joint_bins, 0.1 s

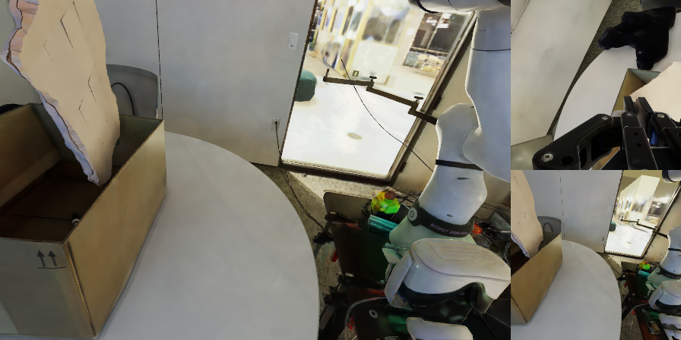R joints 7 24 11 -61 -45 122 -83, 814 97 650, 71 -37 -60, -70 -47 -54, 9. Camera 458 538 551, 3 -85 -52, -98 -12 14

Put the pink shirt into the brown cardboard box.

129 130 127 128 128 126 129 0
